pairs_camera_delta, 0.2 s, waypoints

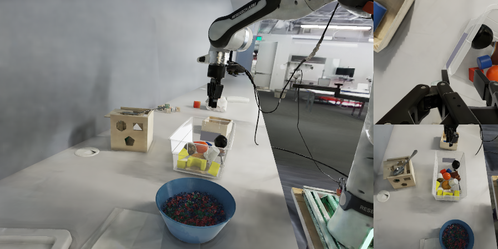R 112 -87 948, -11 97 21, 21 23 -95, 38. Camera 359, 8 -95 -29

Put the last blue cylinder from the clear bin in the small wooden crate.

position x=+0 y=+29 z=-41 rotation rx=+2.7 ry=-7.2 rz=-2.8 grip=-1
